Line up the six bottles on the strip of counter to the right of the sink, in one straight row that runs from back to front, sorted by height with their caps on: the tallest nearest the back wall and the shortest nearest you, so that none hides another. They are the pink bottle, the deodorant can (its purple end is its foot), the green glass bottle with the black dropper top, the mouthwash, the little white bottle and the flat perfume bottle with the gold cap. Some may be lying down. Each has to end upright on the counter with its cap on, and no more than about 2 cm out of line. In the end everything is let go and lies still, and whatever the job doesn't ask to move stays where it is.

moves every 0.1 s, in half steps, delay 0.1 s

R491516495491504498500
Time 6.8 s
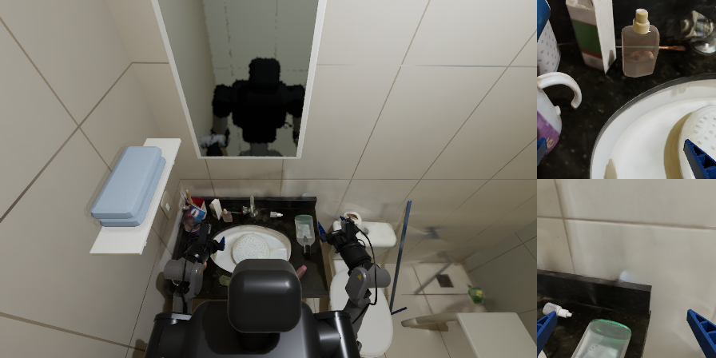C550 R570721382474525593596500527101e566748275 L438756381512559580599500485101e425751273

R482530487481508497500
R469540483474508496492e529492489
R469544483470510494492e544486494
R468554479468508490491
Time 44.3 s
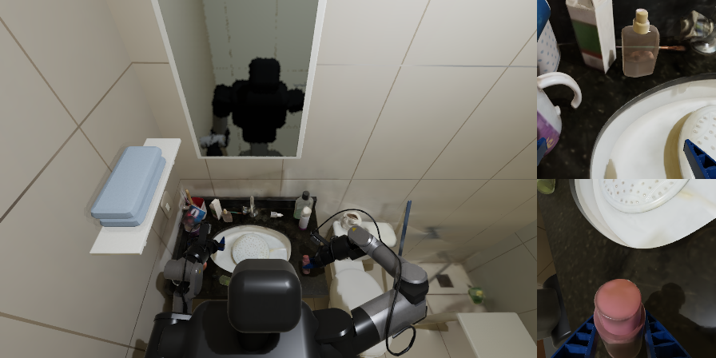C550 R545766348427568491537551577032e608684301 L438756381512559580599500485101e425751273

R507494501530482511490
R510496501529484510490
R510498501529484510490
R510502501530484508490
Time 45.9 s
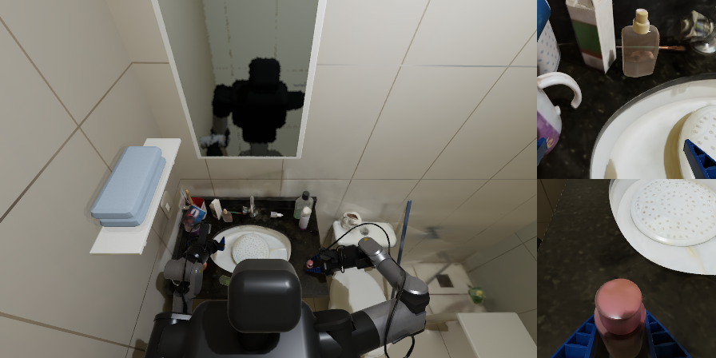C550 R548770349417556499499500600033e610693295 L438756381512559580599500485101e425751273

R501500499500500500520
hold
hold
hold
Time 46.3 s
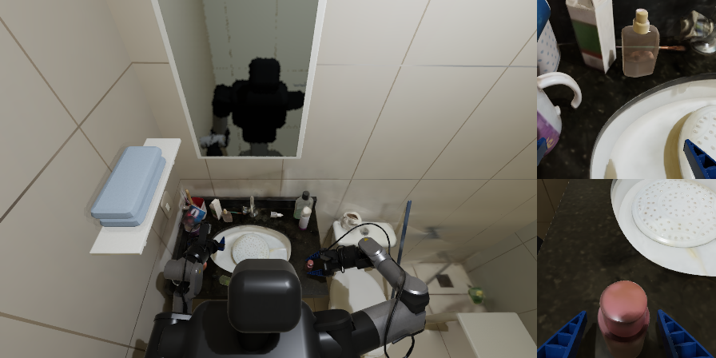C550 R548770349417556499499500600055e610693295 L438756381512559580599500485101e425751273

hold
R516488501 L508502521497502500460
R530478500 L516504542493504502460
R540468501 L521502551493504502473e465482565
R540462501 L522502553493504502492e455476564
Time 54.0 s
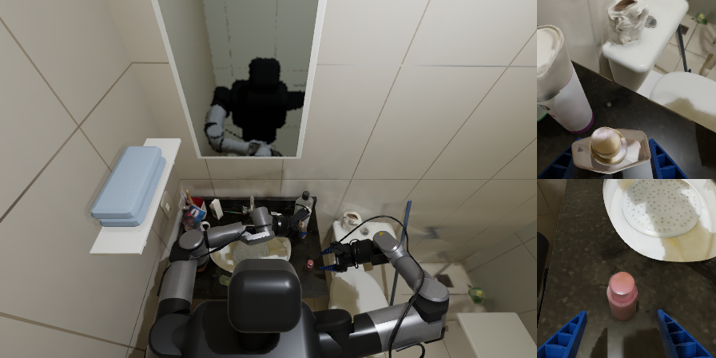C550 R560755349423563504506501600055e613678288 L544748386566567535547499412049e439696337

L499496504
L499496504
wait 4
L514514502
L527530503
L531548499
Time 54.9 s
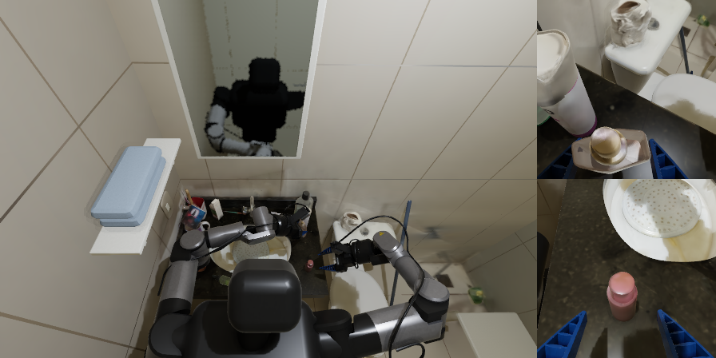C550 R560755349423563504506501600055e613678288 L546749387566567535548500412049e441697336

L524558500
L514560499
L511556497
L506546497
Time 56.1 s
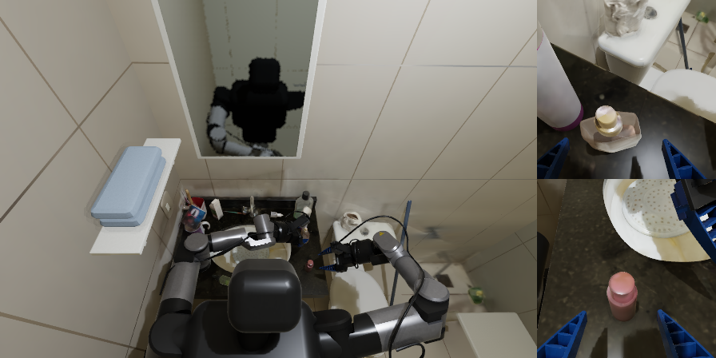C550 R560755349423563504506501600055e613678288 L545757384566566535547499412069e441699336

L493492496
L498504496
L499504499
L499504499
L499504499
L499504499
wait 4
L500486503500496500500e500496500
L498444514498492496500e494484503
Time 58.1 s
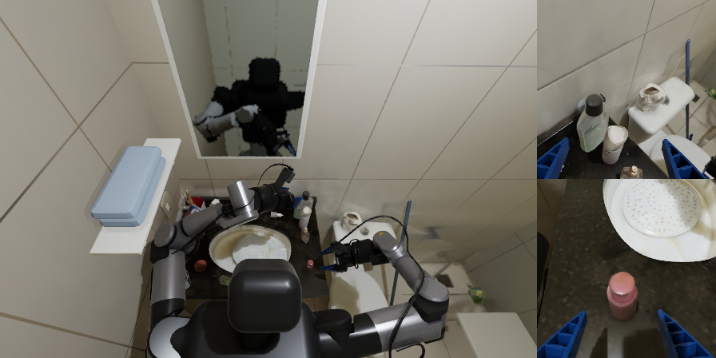C550 R560755349423563504506501600055e613678288 L528682391565550558571487431069e428678337

L439358472509484481500e478460491
L462416479507492490500e487476494
L485466492e494490497
L496490499
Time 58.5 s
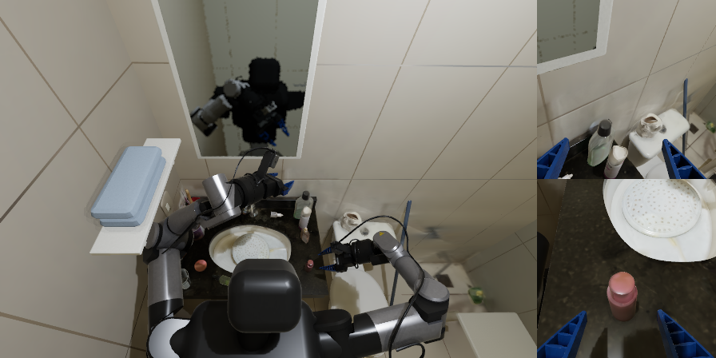C550 R560755349423563504506501600055e613678288 L517657386564541566576483437069e425671336

L497496500
L497496500
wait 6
R482488499498502496500
R462474498498502493500
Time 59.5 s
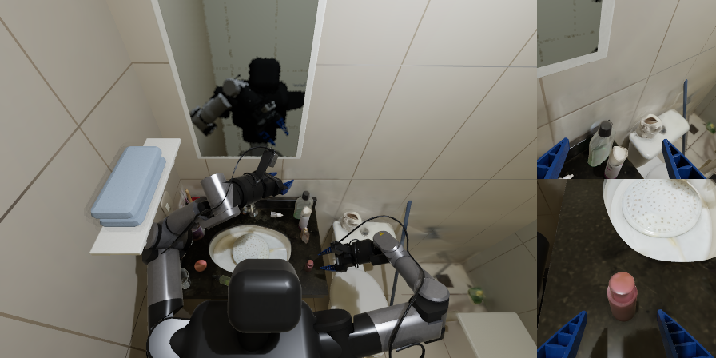C550 R559755349423564504507501600055e613677288 L517657386564541566576483437069e424670335

R443470497498502487500
R436474496496502483500
R429478495498500482500
R426482495498502482500
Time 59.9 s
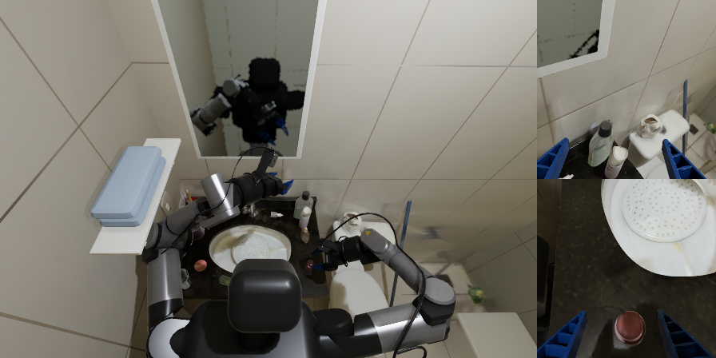C550 R547751348432573504511505599055e612672288 L517657386564541566576483437069e424670335

R425484494498502485500
R423486492496500483500
R423490492496500483500
R422490491496500483500
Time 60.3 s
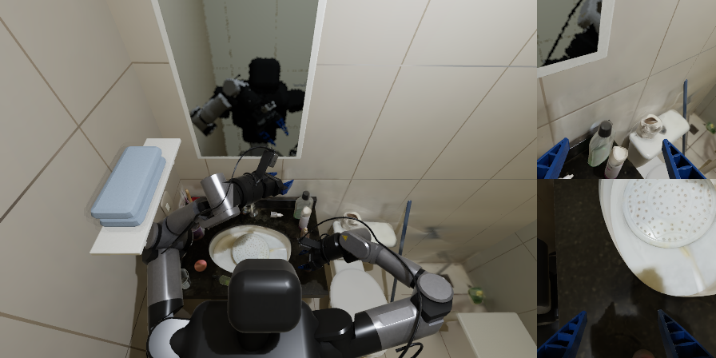C550 R535749347442581503515507599055e611672293 L517657386564541566576483437069e424670335

R425494491496500483500
R423494492498500482500
R423498490495500482500e451536580
R423498490496498483500e440538584
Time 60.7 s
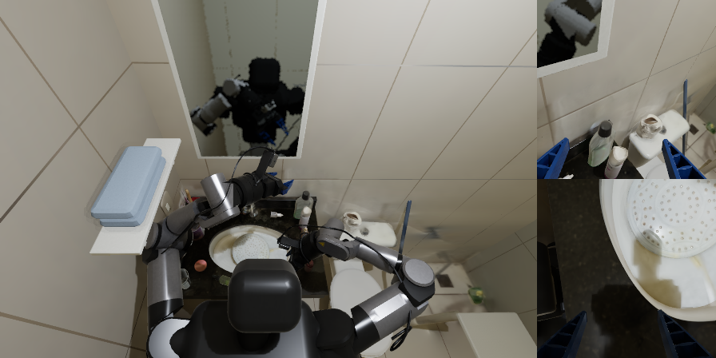C550 R519749345456590501520509598055e602677309 L517657386564541566576483437069e424670335

R420500490496500483500
R423502490495500482500
R425504491495500482500
R426506492496502483500
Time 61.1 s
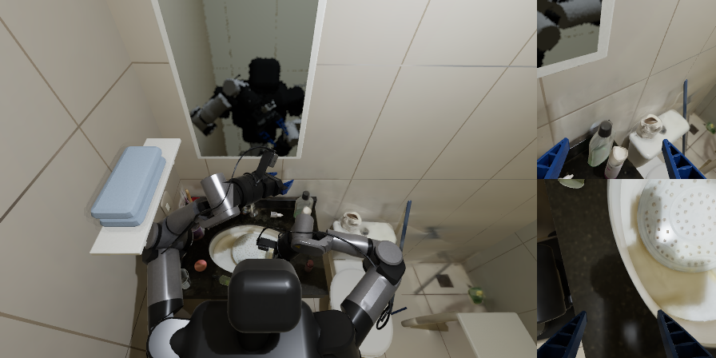C550 R504750343468595498524510597055e587682325 L517657386564541566576483437069e424670335

R426508489496502483500
R429510489495502482500e393474549
R429510489495500482500e390466541
R430510493498502482500
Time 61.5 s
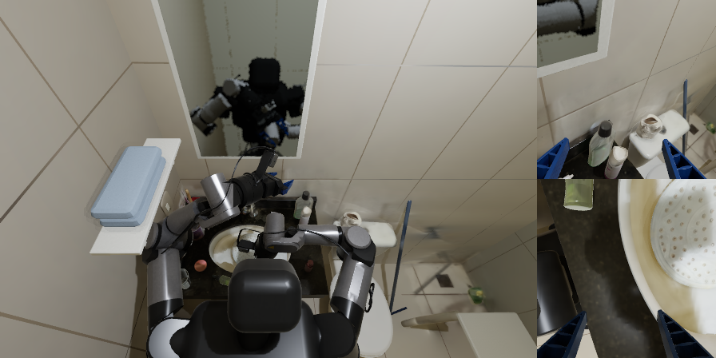C550 R491752341479598495528511596055e569680334 L517657386564541566576483437069e424670335

R430514491496502483500
R429516489495502485500
R430516491495502485500e388478501
R430516491495502485500e389474491
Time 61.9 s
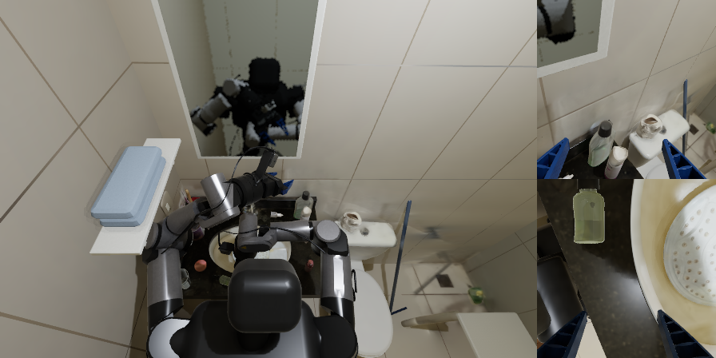C550 R475755339492599490531512594055e545678338 L517657386564541566576483437069e424670335

R460510499501502490500
R466510496500500494500
R460514496498500496500
R457514494498500496500e437484483
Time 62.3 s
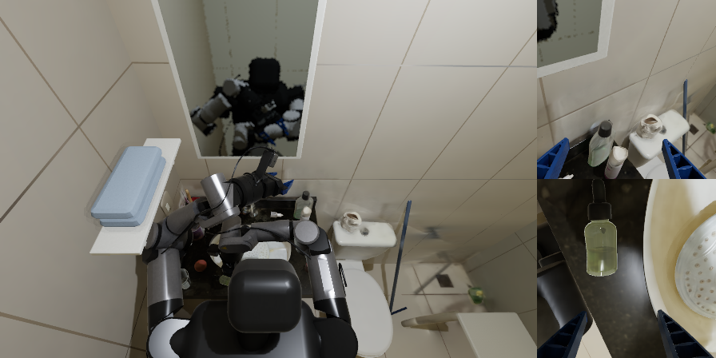C550 R468757339497599490533510594055e532676337 L517657386564541566576483437069e424670335

R477508495e460472485
R483506504
R480508501
R477510495
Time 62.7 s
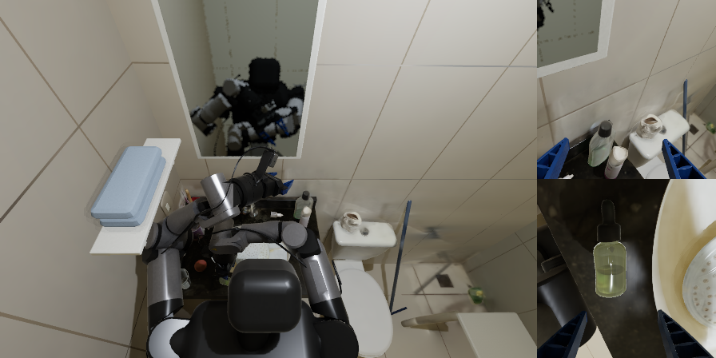C550 R462759338498599490533510594055e524673334 L517657386564541566576483437069e424670335

R481508497e474490490
R484506497e477486490
R489504503
R490504499
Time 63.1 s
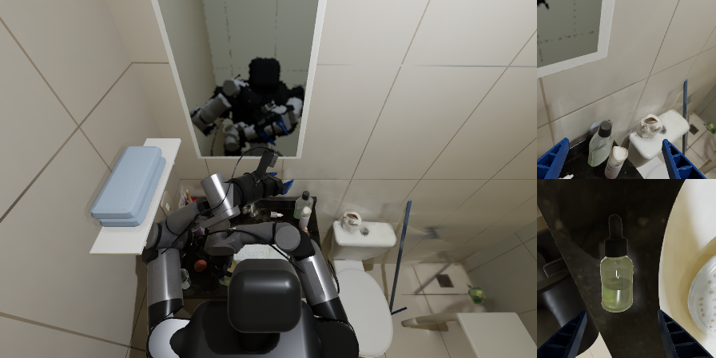C550 R459760338498599490533510594055e519673332 L517657386564541566576483437069e424670335

R489504498
R487506496
R493504496
hold
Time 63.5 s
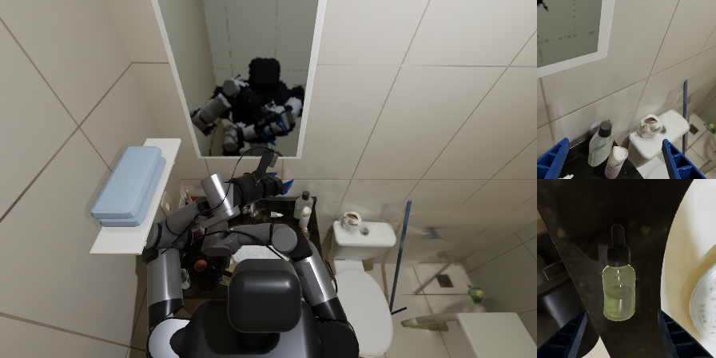C550 R457761337498599490533510594055e517674332 L517657386564541566576483437069e424670335

hold
hold
R494518497499502499500
R486534495
R487546494
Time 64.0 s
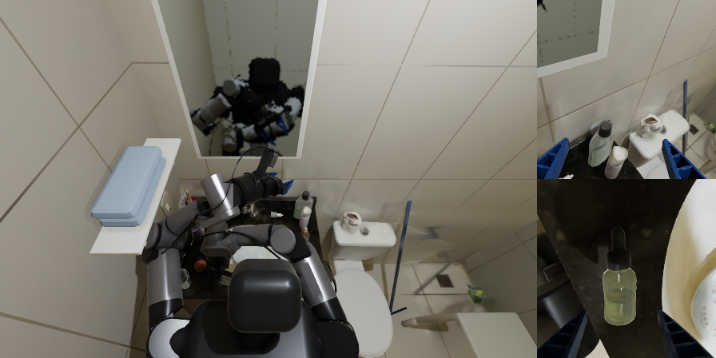C550 R456763337499599490534510594055e516675331 L517657386564541566576483437069e424670335

R490550493500502500500
R495548493
R498544493
R498534496
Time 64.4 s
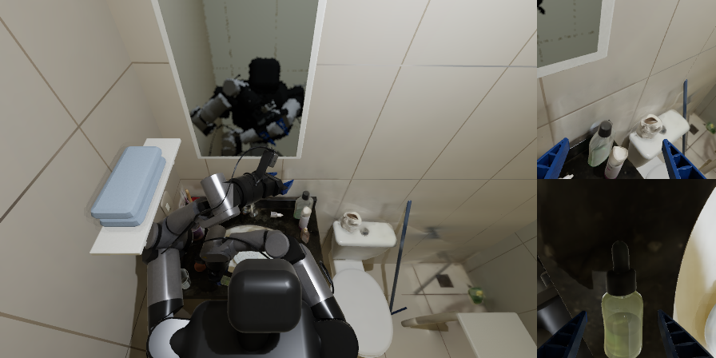C550 R454773336499599490535510593055e513681330 L517657386564541566576483437069e424670335

R498528496
R500514497500500500460
R500506497500500500460
R499502499499500501460
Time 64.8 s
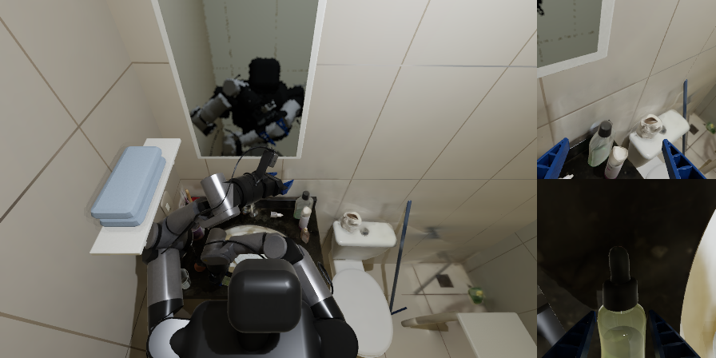C550 R454777336499599490535510593038e512683329 L517657386564541566576483437069e424670335

R499502499499500501466
R499502499500500500466
R500502500500500500466
R503484500
R508468500
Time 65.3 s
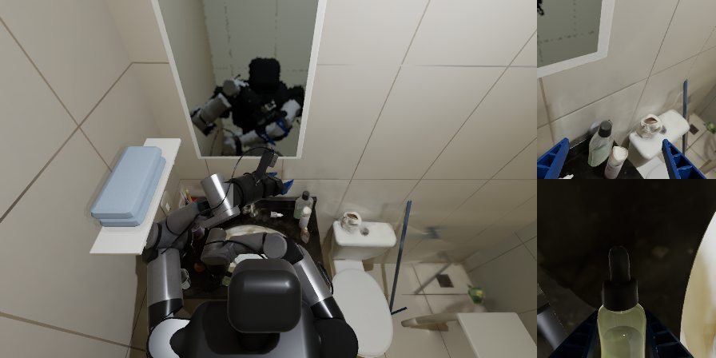C550 R454776335499599489535511593035e513683330 L517657386564541566576483437069e424670335

R513448501
R516438501
R509460502
R502486504
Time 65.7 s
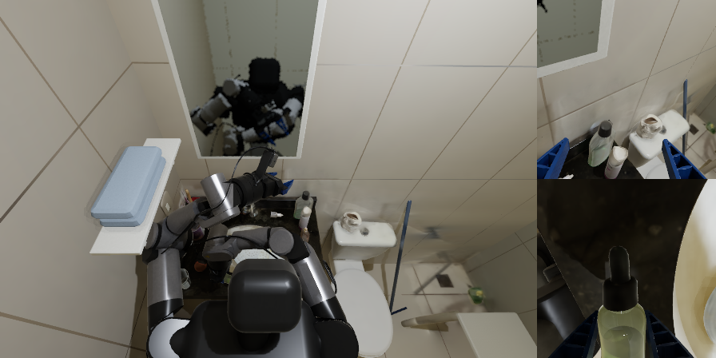C550 R457767335499599489535511593035e517677331 L517657386564541566576483437069e424670335

hold
hold
R519488506503500503490
R537478512503498506490
R552474523506494511490
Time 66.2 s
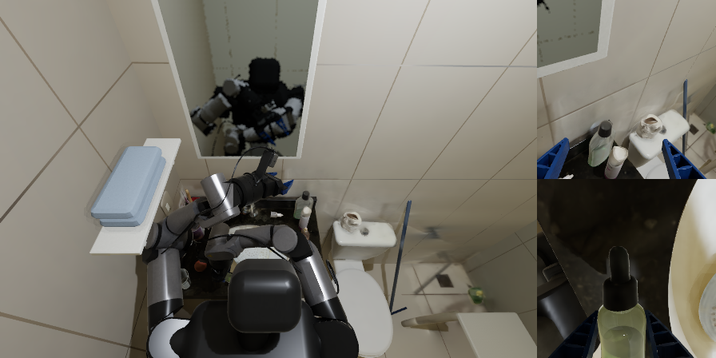C550 R461765336497599490534510594035e523674333 L517657386564541566576483437069e424670335

R558476528508492515490
R562478530506494517490
R561482531505494518490
R561484531507494520490
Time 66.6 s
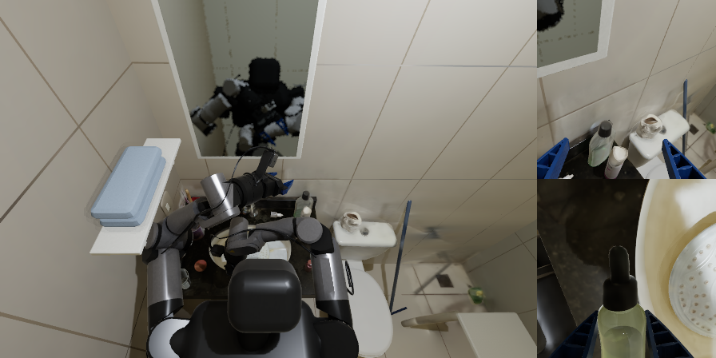C550 R471760342487599495528509596035e539669337 L517657386564541566576483437069e424670335

R561484531507494520490
R561484531507494520490
R560484533507494520490e605518482
R558486531507494520490e604524475
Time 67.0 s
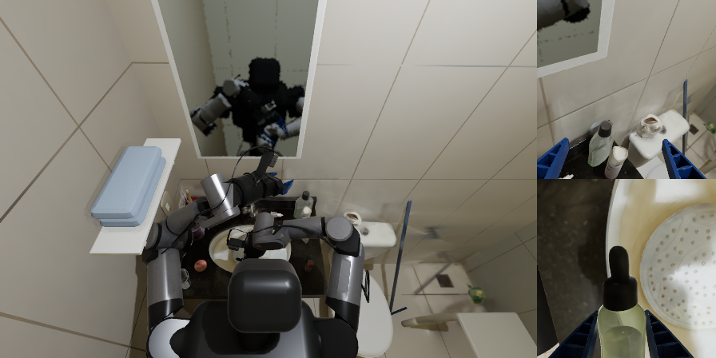C550 R483757349473596499521507597035e561668335 L517657386564541566576483437069e424670335

R559488530505496521490
R560486533505496524490
R560486533505498524490
R561488531504500525490
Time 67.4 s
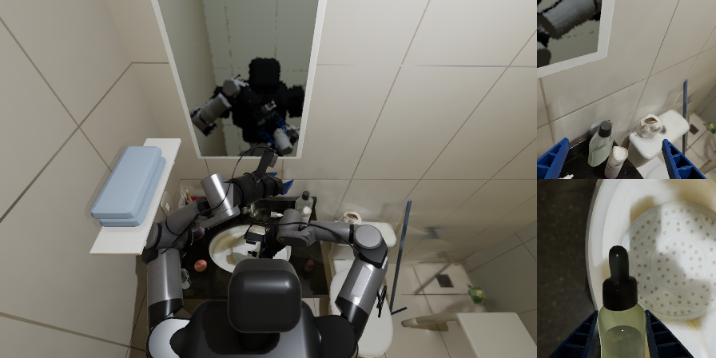C550 R497754356456590502514505599035e583672327 L517657386564541566576483437069e424670335

R562488530504500525490
R565488532506502527490
R564488531506502529490
R566490528504504531490
